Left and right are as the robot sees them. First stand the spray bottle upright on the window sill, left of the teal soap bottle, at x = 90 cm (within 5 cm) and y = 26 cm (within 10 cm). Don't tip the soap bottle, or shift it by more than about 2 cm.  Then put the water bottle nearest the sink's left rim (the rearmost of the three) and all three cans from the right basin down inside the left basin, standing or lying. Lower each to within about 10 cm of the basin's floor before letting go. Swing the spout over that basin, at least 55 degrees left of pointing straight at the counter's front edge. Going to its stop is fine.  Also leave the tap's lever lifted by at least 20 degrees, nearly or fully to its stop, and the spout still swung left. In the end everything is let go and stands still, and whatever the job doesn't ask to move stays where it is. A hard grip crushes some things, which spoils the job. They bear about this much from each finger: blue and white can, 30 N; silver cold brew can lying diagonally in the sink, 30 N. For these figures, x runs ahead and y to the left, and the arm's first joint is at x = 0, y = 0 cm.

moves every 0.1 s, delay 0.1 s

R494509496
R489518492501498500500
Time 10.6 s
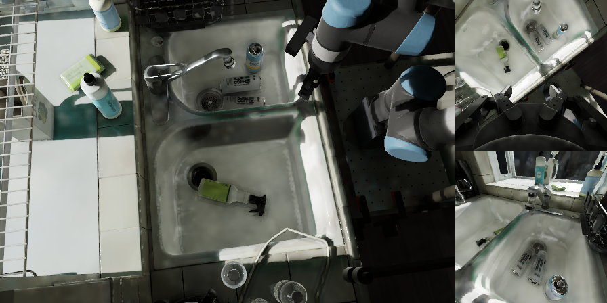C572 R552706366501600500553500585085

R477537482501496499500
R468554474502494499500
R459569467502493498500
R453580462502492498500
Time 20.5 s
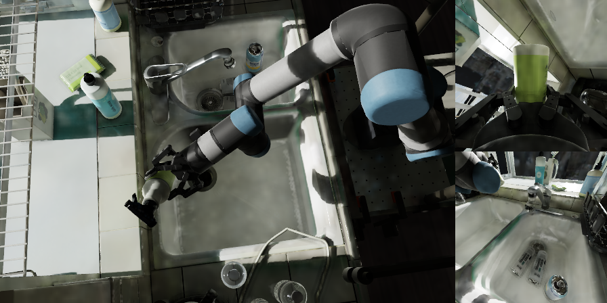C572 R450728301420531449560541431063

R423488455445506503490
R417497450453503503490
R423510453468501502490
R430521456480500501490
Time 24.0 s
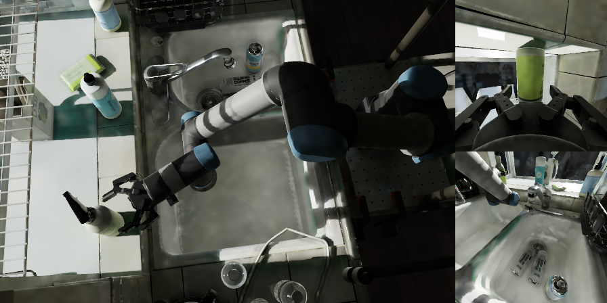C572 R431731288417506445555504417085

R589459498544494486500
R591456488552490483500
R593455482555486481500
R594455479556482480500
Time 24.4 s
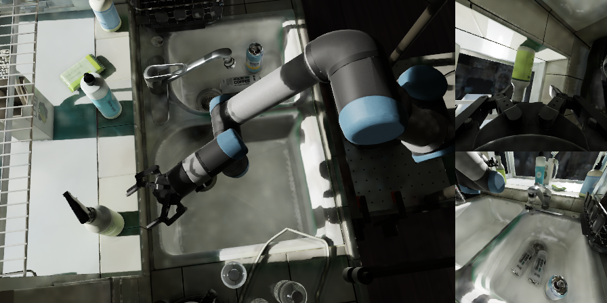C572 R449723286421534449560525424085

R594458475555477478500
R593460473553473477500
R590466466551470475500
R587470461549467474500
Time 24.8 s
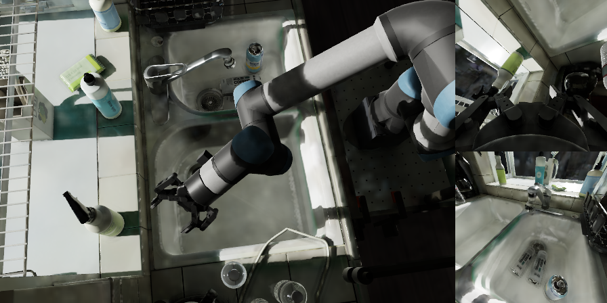C572 R472713279443572461581541457085

R582479451547465473500
R578486443545463471500
R572495435540462470500
R567503430537461468500
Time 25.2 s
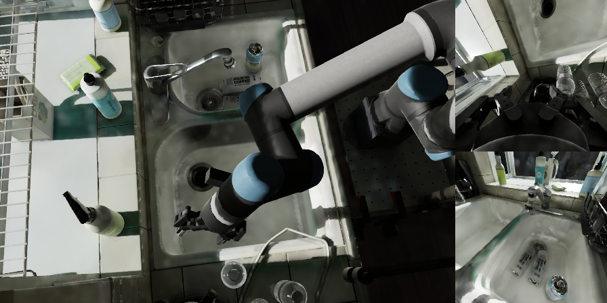C572 R490710266472594480596529498085

R557515436529466471500
R548525444524470474500
R534529461516479482500
R522530475510486488500
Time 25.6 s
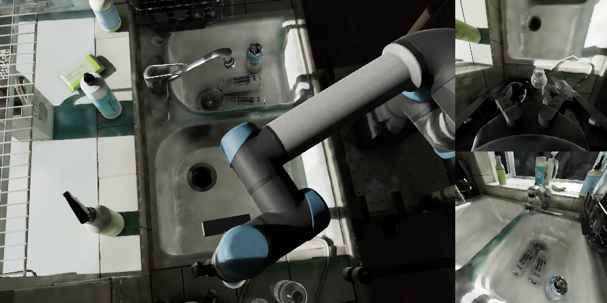C572 R501714253494600496597507524085

R512523486505492493500
R506515493502496496500
R503508496
R501504498
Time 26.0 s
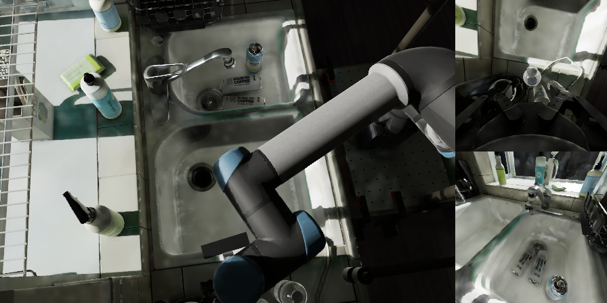C572 R504720250500600500595500530085

R501502499
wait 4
R500509501
R501518503
R501535504
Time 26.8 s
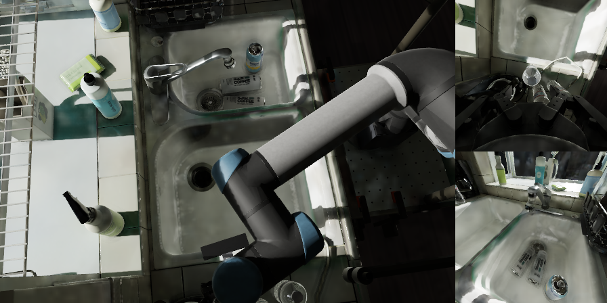C572 R505722250501600500595500531085

R501549506
R501554505
R500555505
R500546504
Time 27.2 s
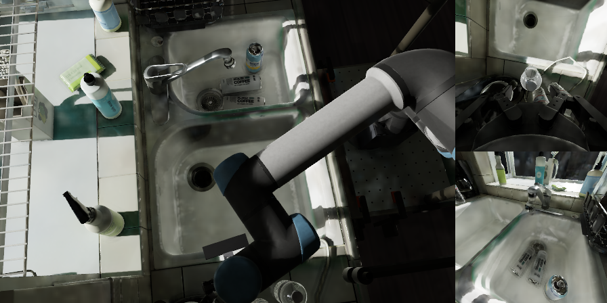C572 R505733251500600500595500531085

R500537503
R499525502501500500475
R499516502501500500475
R499509502501500500475
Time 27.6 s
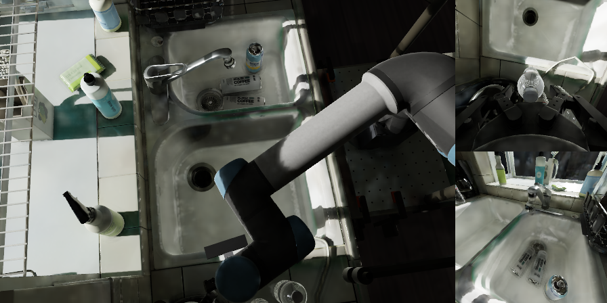C572 R505740251500600500595500531085

R500505502
R500503502500500501483
R500503502
R500502501
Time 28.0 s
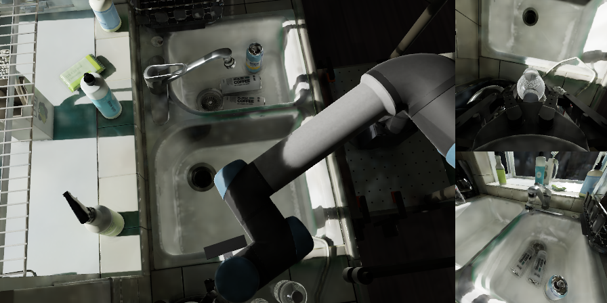C572 R505741251500600500595500532060

R500502501
R501501502
R501501502
R501501502
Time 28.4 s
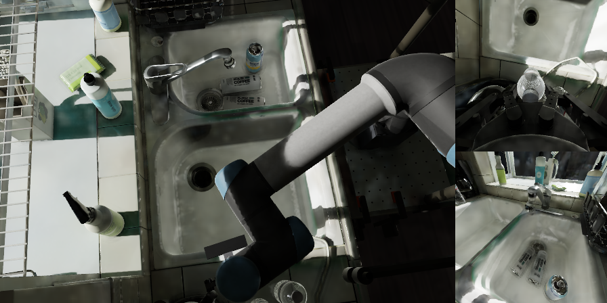C572 R505740251500600500595500532060

R501501502
R501501502
R501501502
R501502502
R501501502
R501501502
R501491502
R501481502
R501474502
R500468501
R500472501
R499478501
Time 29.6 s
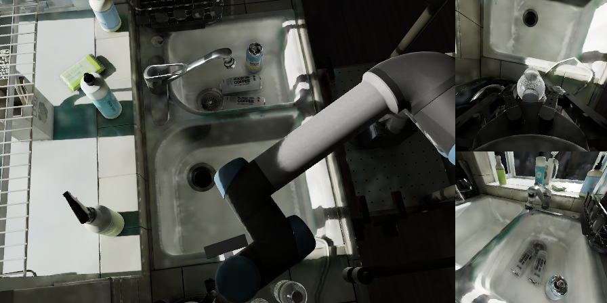C572 R505736251500600500595499532060

R499485501
R499489501
R499491501
R499492500
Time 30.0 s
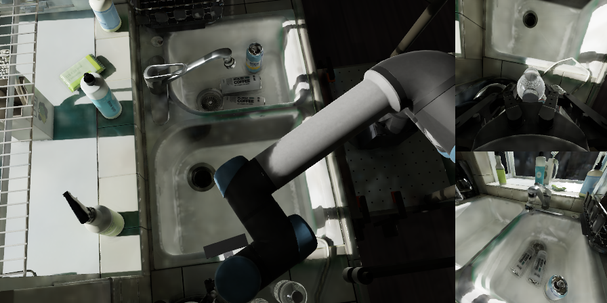C572 R505734251500600500595499532060

R499493500
R499495500
R500497500
hold
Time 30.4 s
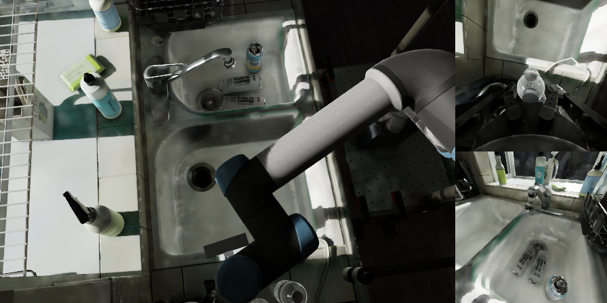C572 R505732251500600500595500532060

hold
hold
R500502500
R500502500
R500502500
R500502500
R500502500
R500502500
R500502500
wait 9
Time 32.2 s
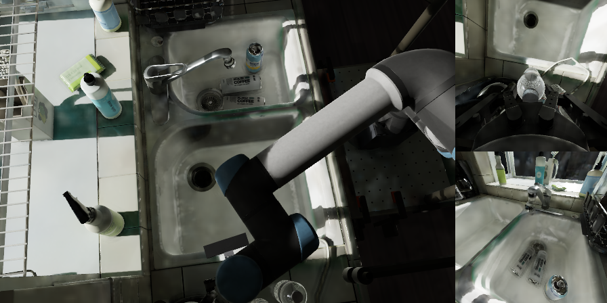C572 R505732251500600500595500532060

hold
R496497511500494500500
R491495522499488500500
R483493546499476500500
R475490567498467500500
R469493585497459500500
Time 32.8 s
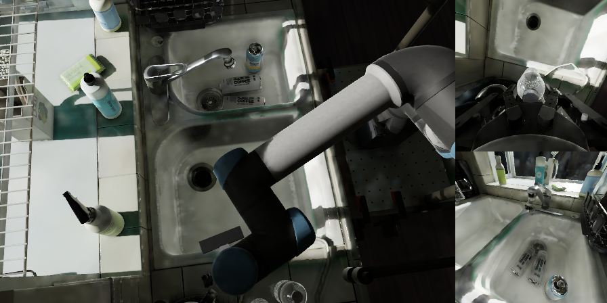C572 R501732260500600500588500547060

R465496597497453501500
R464517596497453501500
R464536591497454502500
R467560575497460502500
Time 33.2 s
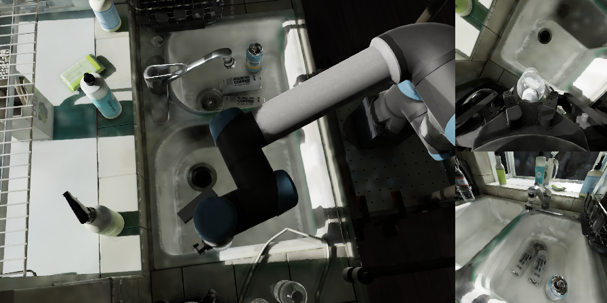C572 R493735280501600498568501573060

R470579560497466502500
R475593544498473501500
R478604532498478501500
R480610524498481501500
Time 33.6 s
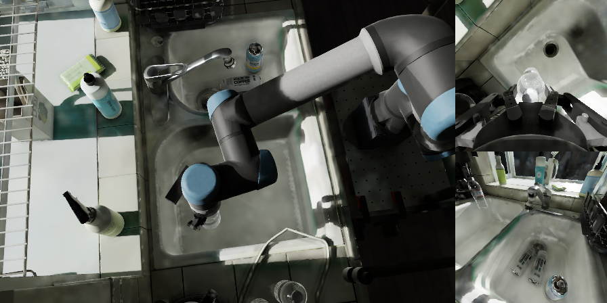C572 R485757295501600496544503590060

R482613519499483501500
R485609515499486501500
R487604512499488501500
R491588508499492500500
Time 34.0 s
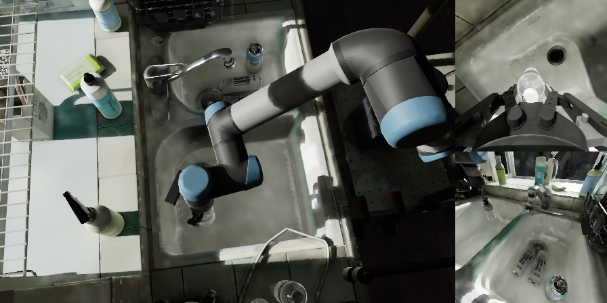C572 R481781298501600495533505594060

R495574505500495500500
R498556503
R499542501
R500527501
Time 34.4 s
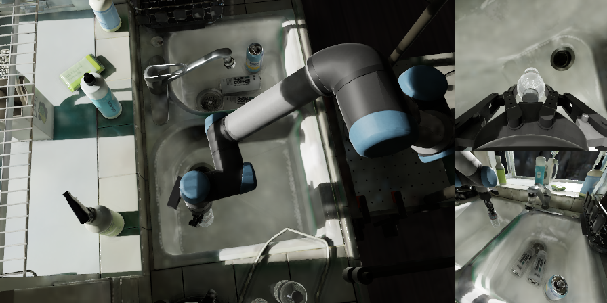C572 R480798300501600495529505595060

R500516500
R500509500500500500520
R500504500500500500520
R500502500500500500520
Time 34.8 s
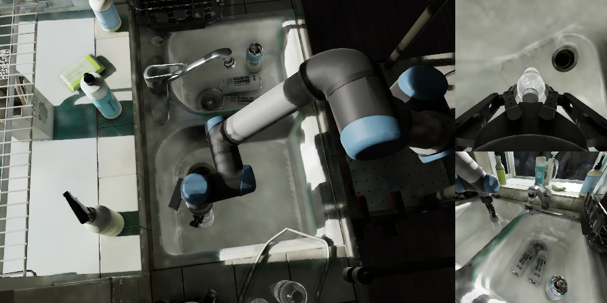C572 R480802300501600495529505596064

R500501500500500500520
R500500500500500500513
hold
hold
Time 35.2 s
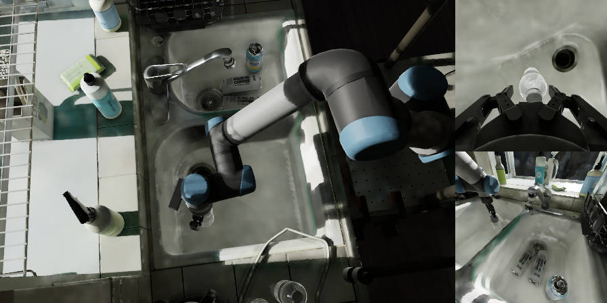C572 R480802300501600495529505596080

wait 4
R500487500
R500476500
R500451502
R499429504
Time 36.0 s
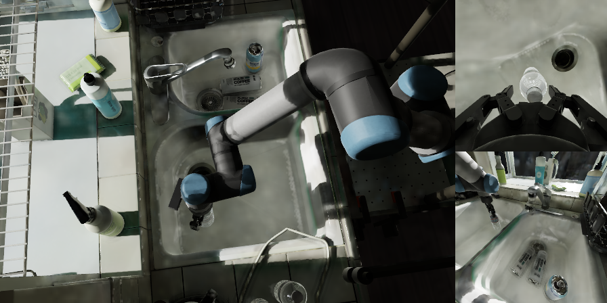C572 R480798300501600495529504596080

R501418522500498501460
R502413539500496501460
R503416560500494501460
R506421575500493501490
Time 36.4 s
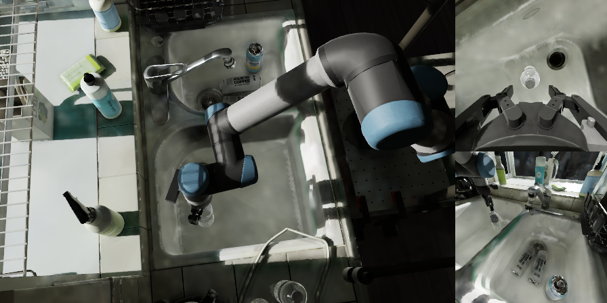C572 R481781306501600495527504596072

R507425586501493501460
R508428591501492501460
R509429594501492501460
R509430596501492501460
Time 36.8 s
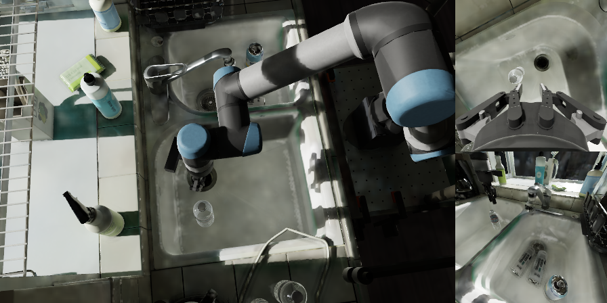C572 R482761329501600496521504598031

R510430596501492501464
R510431597501492501475
R510431597501492501490
R510431597501491501500
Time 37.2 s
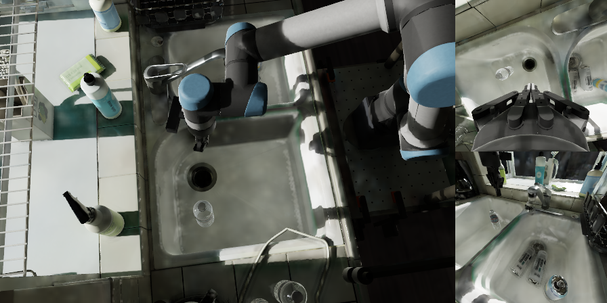C572 R484746352501600496514503599001

R510432598501491501500
R509433599501491501500
R509437601501490501499
R509441604502489501499
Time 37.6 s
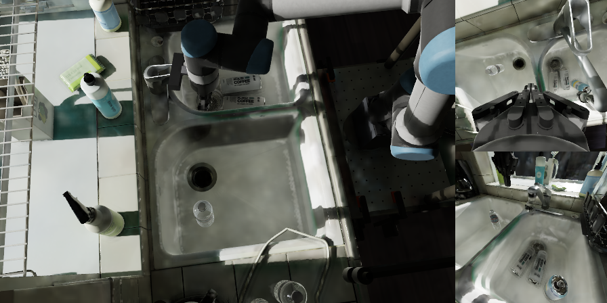C572 R485733373501600497507503600001

R508450607502487502499
R508457610502486502499
R507471606502486502499
R506482601502486501499
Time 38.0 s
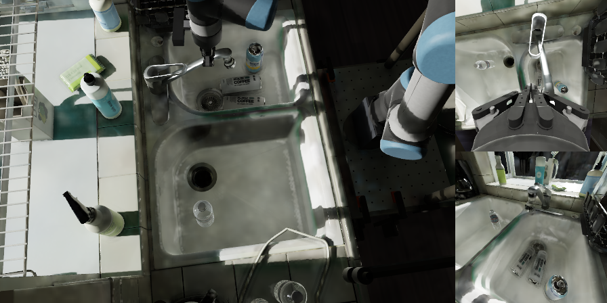C572 R487722398501600498497502600001

R505506580502489501499
R504529561502491501499
R503548536501494501499
R502560517501496500499
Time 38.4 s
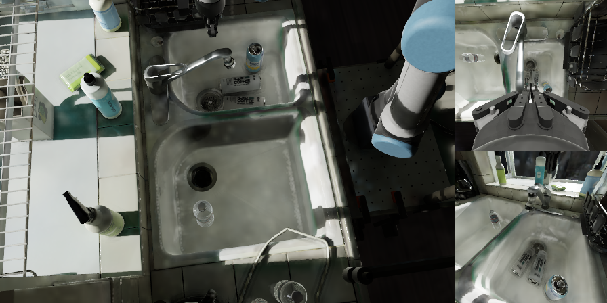C572 R488726418500600500487500599001

R503553494
R504542476500500500499
R507527455500507500499
R509516438500513500499
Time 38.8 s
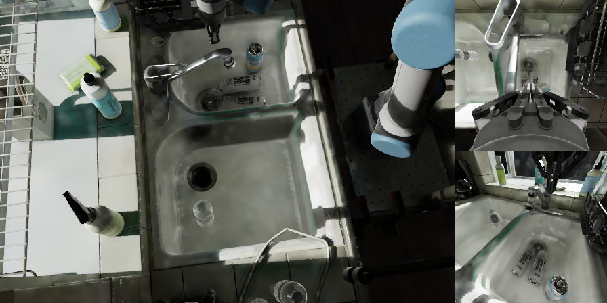C572 R489737415500600500486500599001

R506507425500520500499
R504502417500524500499
R496500413500527501499
R490499411500529501499
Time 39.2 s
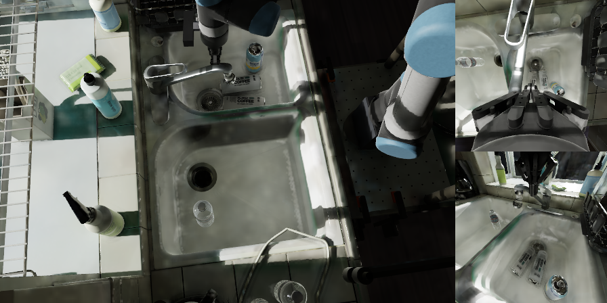C572 R490739398501600500503500600001

R480499412500530501499
R473498414500530500499
R466499421500529500499
R461499428500527500499
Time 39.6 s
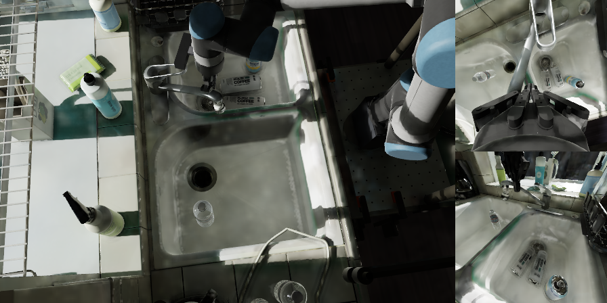C572 R485739375500600500531500595001

R465499442500522500499
R470499455500517500499
R479499469500511500499
R487499481500507500499
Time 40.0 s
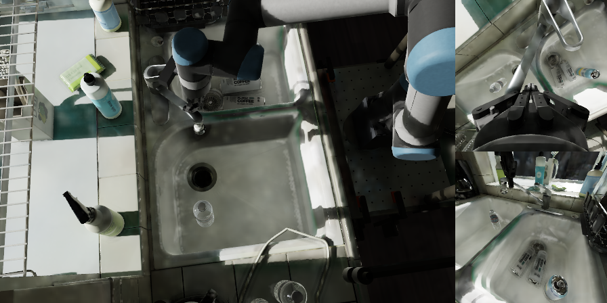C572 R478739364500600500545500590001

R492499489500503500499
R496499494
R497499496
R498499497
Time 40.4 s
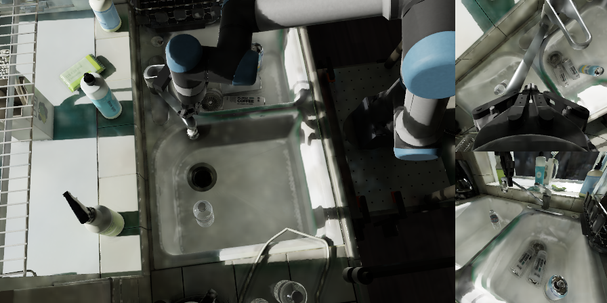C572 R476739362500600500547500588001

R498499498
hold
hold
hold
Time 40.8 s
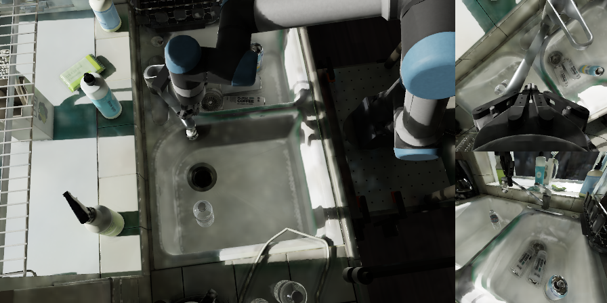C572 R476739361500600500547500588001

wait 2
R510501508500501500499
R519502515501502501499
R529510537504508503499
R537517557507513504499
R543526575509517506540
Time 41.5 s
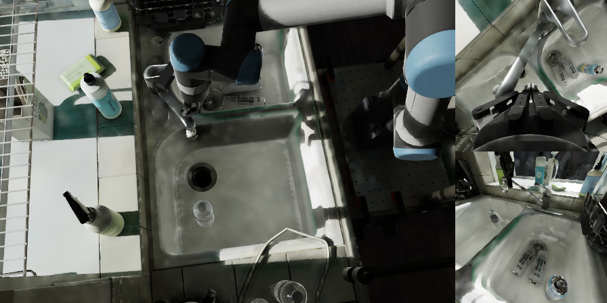C572 R481741368499600502551499586001

R547532587510520507540
R551536593510520508540
R553539596510520508540
R555540597509519508540
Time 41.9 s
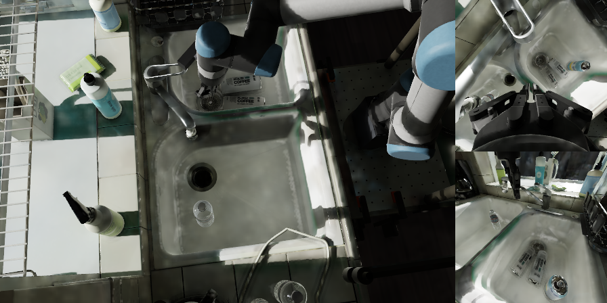C572 R492750390494599511565496576032

R556541597509519508540
R557543596508518508540
R557545595508517508540
R556549593507516508540
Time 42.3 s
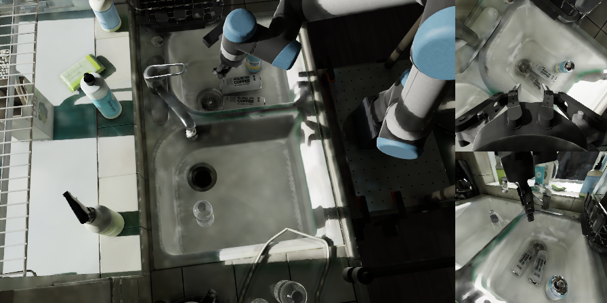C572 R503759410490598518575496567056

R555552591507516507529
R554558587506515507514
R552562583506514507505
R547560572505512506500
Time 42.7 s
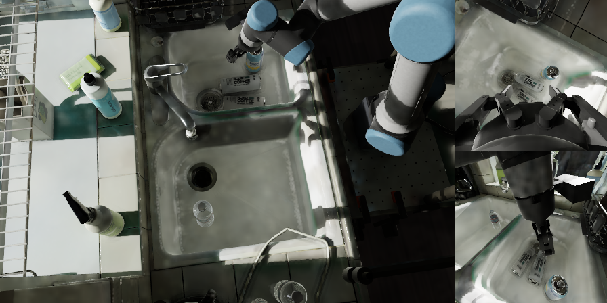C572 R514772432486596524583498556085

R541557563505511505500
R533547547504508504500
R525537535503506503500
R517525522502504502500
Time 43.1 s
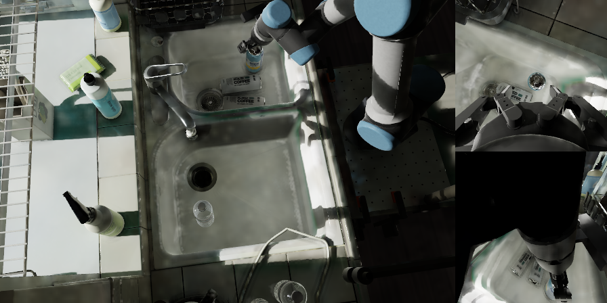C572 R523785448484594530587500549085

R511515513
R507508507
R505505503
R504503501
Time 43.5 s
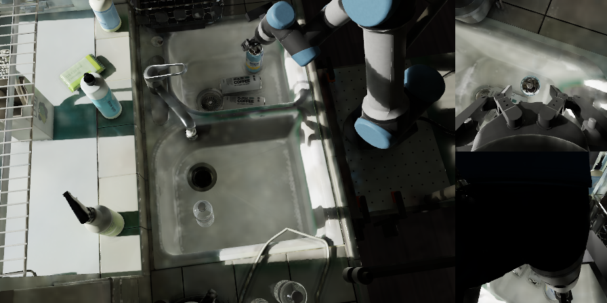C572 R525788450484594530588500547085

R503502500
R503501500
R502501500
hold
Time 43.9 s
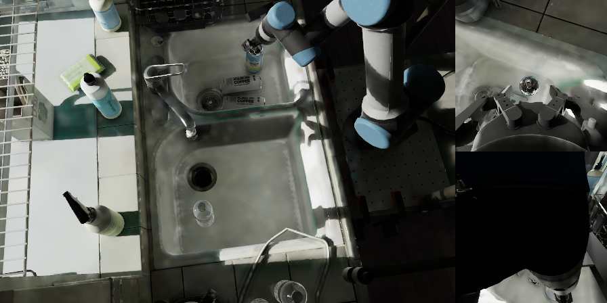C572 R526788450484594531588500547085

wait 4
R497512500
R495524500
R493538502
R491549504
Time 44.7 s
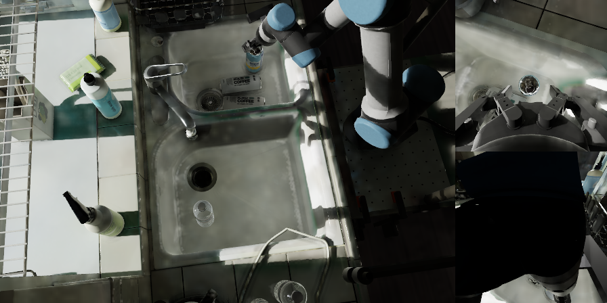C572 R525792450484594530588500547085

R492546505
R493540505
R495527504500500500477
R496516503500500500477
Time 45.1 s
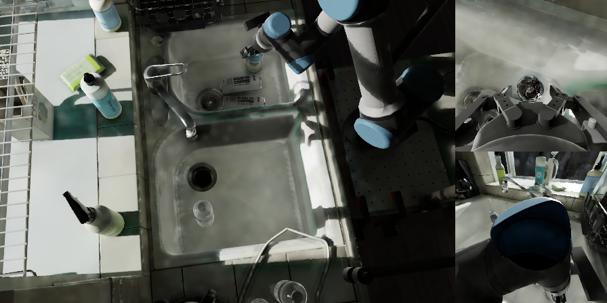C572 R524803451484594530588500547085

R497508502500500500477
R498504501
R498501501500500501485
R498500501
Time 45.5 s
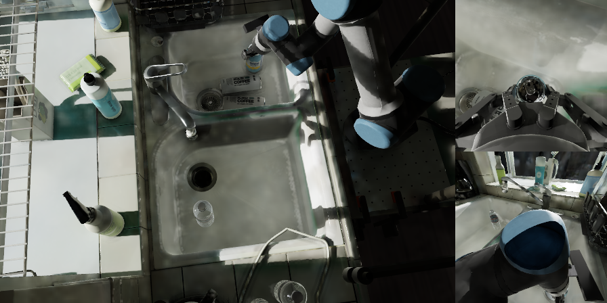C572 R524805452484594530588500547062

R498492500
R499483500
R499465500
R499448500
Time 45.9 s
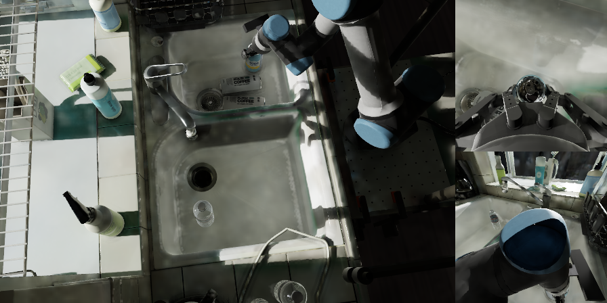C572 R523801452484594530588500547062

R500437500
R500431500
R501440500
R501450499
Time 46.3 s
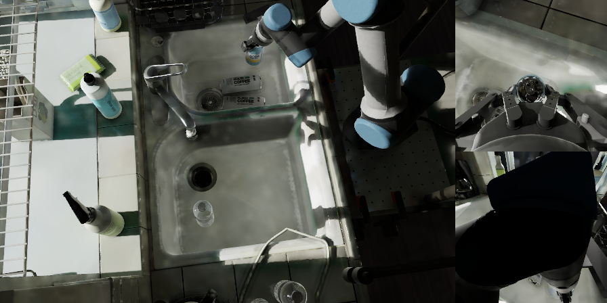C572 R523787452484594530588500547062

R501466499
R500478499
R500487500
R500492500
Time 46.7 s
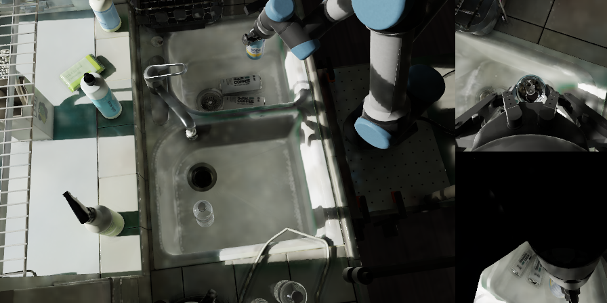C572 R523781451484594530588500547062

R499494501
R499495501
R499496501
R499497501
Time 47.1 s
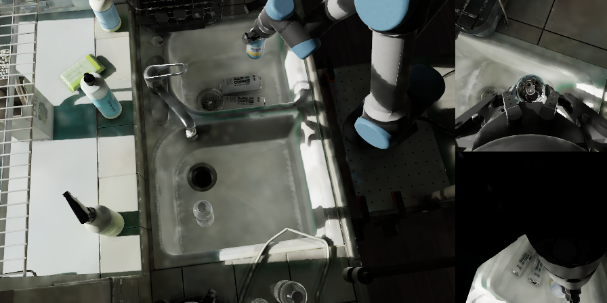C572 R523780451484594530588500547062

hold
hold
hold
hold
